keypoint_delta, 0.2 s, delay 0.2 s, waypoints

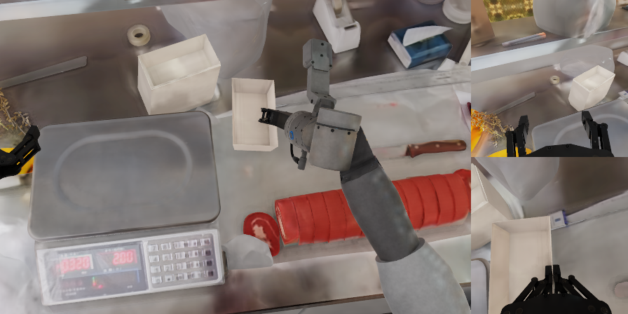R 71 748 445, -25 76 60, 95 31 1, 1. L -323 567 313, 15 27 95, 99 0 -16, 72. Camera 868, 0 90 43, 100 0 0

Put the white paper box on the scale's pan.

R502492501504501502495498502
